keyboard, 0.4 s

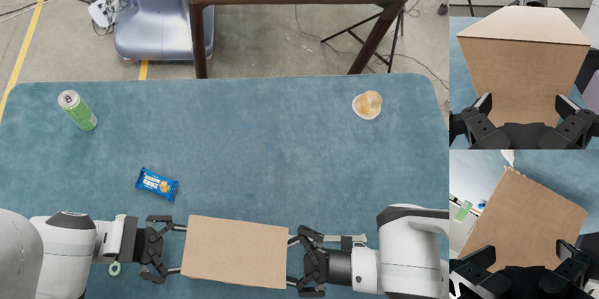R 143 778 56, -91 38 14, 6 46 -89, 85. L -91 779 81, 90 43 -4, -2 -4 -100, 85. Camera 864, 1 91 40, 100 -1 0

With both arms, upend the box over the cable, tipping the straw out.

R> d17 r2 x1 L> a17 r2
